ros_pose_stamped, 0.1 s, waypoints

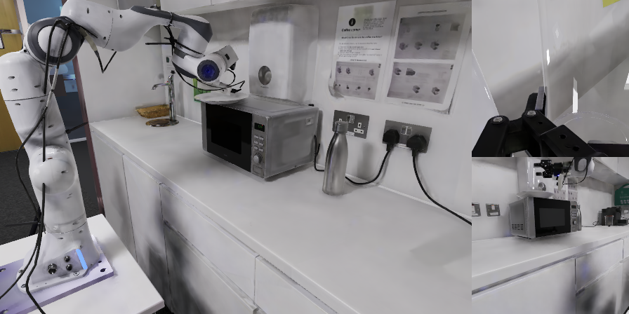R 684 135 428, 68 74 5, -73 65 21, 79. Camera -81 -937 483, 58 74 -35, 78 -62 0
pose: {position: {x: 0.6842, y: 0.1351, z: 0.4276}, orientation: {x: -0.210, y: 0.658, z: 0.359, w: 0.628}}
gripper: {position: 0.0788}

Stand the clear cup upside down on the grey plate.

pose: {position: {x: 0.6898, y: 0.1460, z: 0.3836}, orientation: {x: -0.299, y: 0.635, z: 0.302, w: 0.645}}
gripper: {position: 0.0389}
